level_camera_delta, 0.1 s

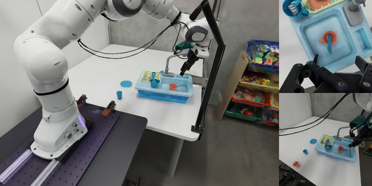R 292 460 856, -20 96 18, 64 -1 77, 87. Camera 663, 0 59 81, 100 0 0

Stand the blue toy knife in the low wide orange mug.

R495501494498500501501
